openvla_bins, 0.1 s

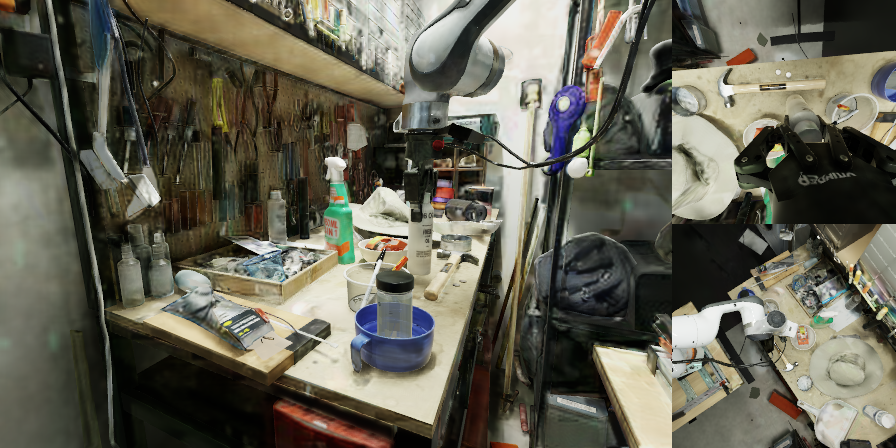R 175 -17 685, 1 98 18, -55 16 -82, 49. Camera 260, -2 -98 -19

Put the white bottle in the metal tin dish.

130 118 131 128 128 128 25
